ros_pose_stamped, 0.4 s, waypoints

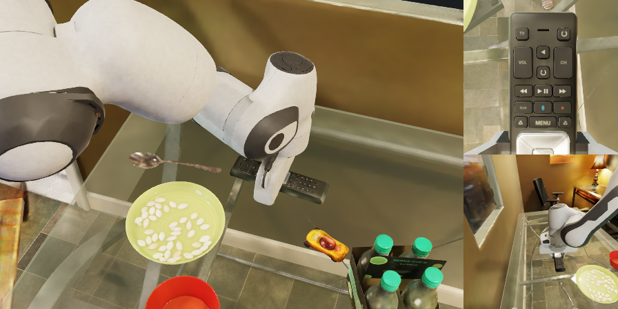R 635 190 43, 0 0 -100, 56 83 0, 42. Camera 423 -406 801, 13 66 -74, 98 -19 0
pose: {position: {x: 0.6345, y: 0.1904, z: 0.0425}, orientation: {x: -0.293, y: -0.956, z: 0.001, w: 0.000}}
gripper: {position: 0.0422}

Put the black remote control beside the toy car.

pose: {position: {x: 0.6321, y: 0.1892, z: 0.0560}, orientation: {x: -0.293, y: -0.956, z: 0.001, w: 0.002}}
gripper: {position: 0.0000}
